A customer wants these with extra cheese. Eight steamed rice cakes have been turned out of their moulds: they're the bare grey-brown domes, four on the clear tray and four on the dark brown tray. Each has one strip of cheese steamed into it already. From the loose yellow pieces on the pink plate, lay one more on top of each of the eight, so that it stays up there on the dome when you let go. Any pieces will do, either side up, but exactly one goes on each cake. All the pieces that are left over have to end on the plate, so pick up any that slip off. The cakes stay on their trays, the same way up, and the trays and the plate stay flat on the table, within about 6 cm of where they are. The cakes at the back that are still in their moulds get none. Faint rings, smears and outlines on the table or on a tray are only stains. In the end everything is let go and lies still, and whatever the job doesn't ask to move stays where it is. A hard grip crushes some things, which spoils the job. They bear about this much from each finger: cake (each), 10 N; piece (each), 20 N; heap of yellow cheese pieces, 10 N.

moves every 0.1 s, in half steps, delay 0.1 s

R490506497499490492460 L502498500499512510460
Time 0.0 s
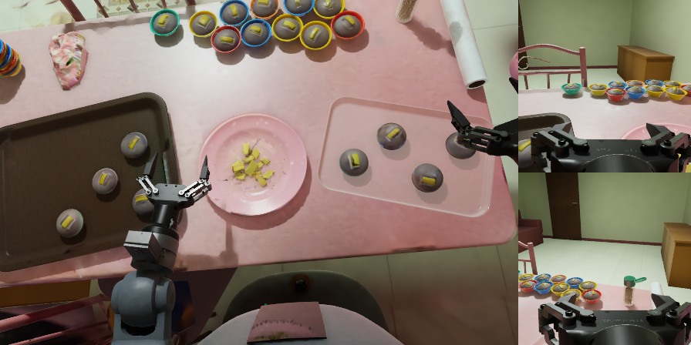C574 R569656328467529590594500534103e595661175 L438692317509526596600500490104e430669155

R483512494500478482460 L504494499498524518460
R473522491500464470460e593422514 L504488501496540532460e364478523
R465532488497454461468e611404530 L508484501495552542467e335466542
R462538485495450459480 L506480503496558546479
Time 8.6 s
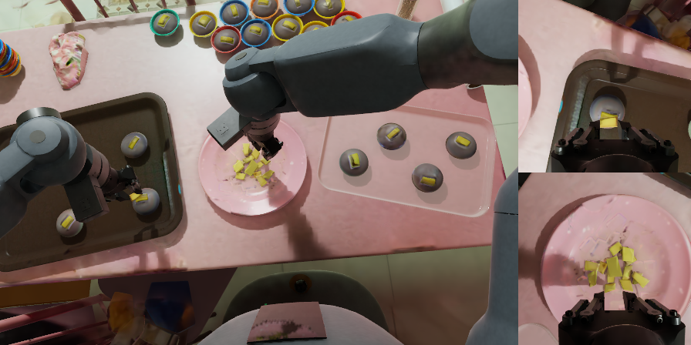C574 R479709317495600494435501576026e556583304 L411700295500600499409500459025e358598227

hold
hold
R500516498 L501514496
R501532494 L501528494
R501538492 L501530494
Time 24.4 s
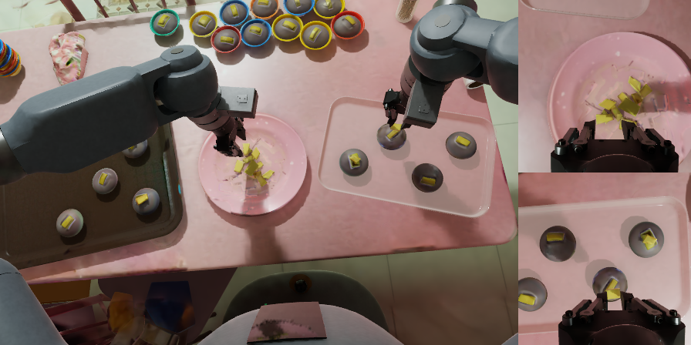C574 R548702328500600499404500529019e611587277 L467708323516599498488501401037e386603276

R505532495 L498532504497484490500
R502528498 L502528502499488492500e496506498
R500518500 L504516501501494496500e503488504
R500512500 L496510501
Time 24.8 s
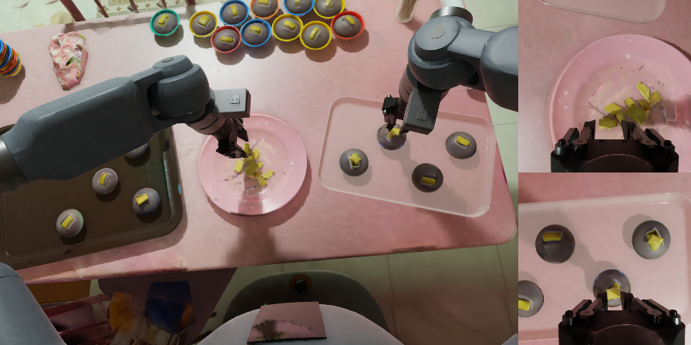C574 R549707327500600498404501529019e611588278 L467713323522597499497500400037e384606274

R500504502500500498514 L502502500500500500495
R502502500500500498510 L500502500500500500495
R502500500500502500507 L500502500500500500494
L500502500500500500494
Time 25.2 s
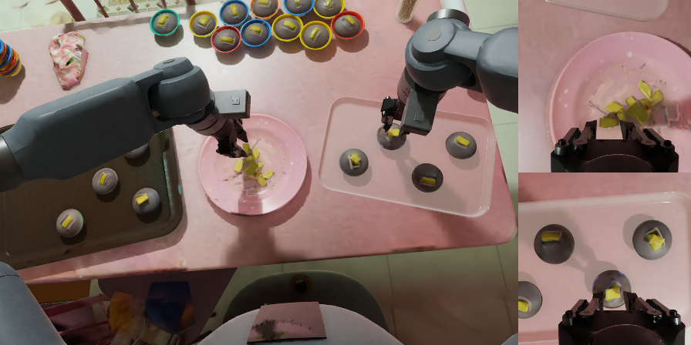C574 R549708327500600498404501529029e610589278 L467713323522597499496500400032e385605275

L500502500500500500494
L500502498498500500494
L500502498498500500494
L500500498500500500494
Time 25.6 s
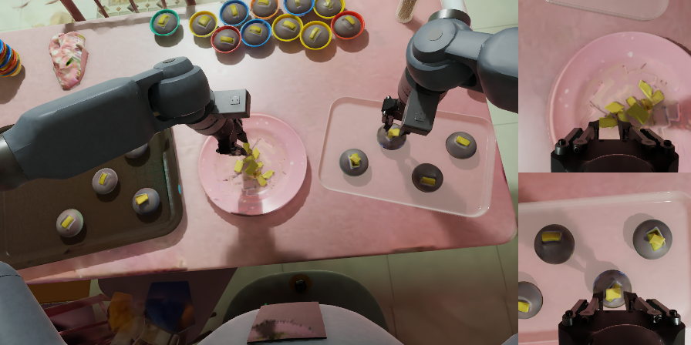C574 R549708327500600498405501530029e611589278 L467714324522597499496500400025e385605275

L500500498500500500494
L498500498500500500495
L498500500500500500495
R500492502 L492486499500500500507
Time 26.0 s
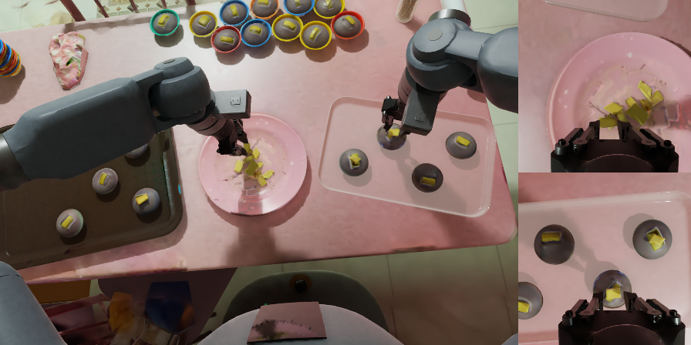C574 R549708327500600498405501530029e611589278 L468714323522597499496500400025e384603275

R500484502 L488472498
R491460507 L463436493501514508500e495424491
R481440510 L440408482502530516500e496392485
R476440513 L439406488508536519500
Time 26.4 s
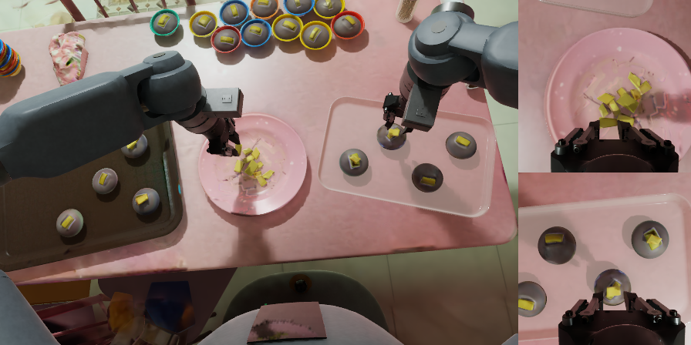C574 R548701328500600498405501531029e611587278 L460703321517599497486499401025e383595273

R480452512 L448428483506538519500
R489474505 L473464487502522512500
R494490503 L494486499501506504500
hold
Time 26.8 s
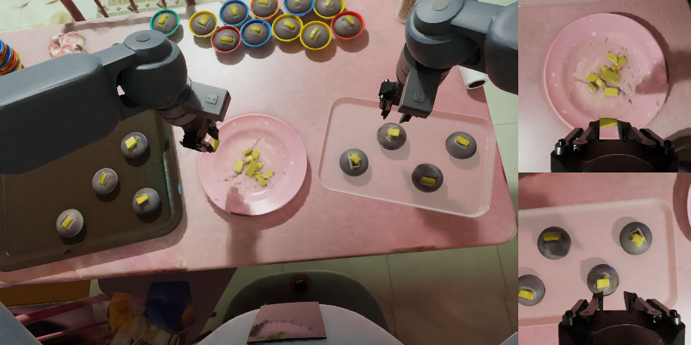C574 R546695329500600498405501531029e610584278 L454694319508600497470500404025e383583270

hold
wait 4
R475500491500504500495 L474500497
R452500484502508500495 L449500492
R413502471500514500494 L411502483502498502500
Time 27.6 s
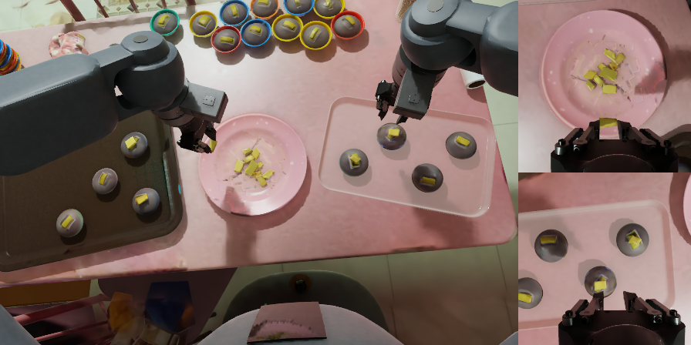C574 R541695328500600499406501533025e606583281 L449694319507600497470500405025e380583266

R390504462500522500500 L390502478
R378508460500522500500 L378504475
R382512459500522500500 L380504475500498502500
R382516461500522500500 L380506475
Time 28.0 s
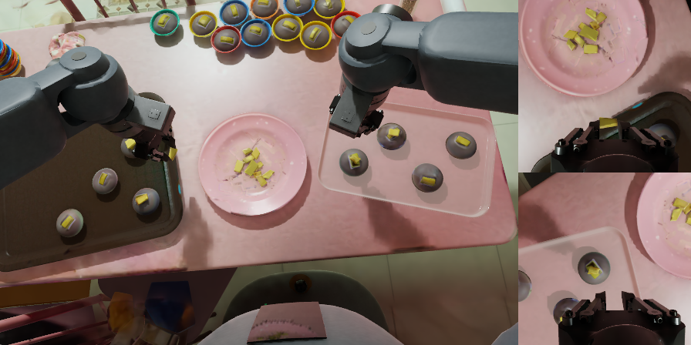C574 R518696321500600499413501549022e594584290 L424694314505600498470500405025e369584251

R382518461500520500500 L382508477502500502500
R382528463500522500500 L378514479e460534416
R384534463500524500500 L380516479502498502500e466538421
R401540469500520500500e405526534 L396520481
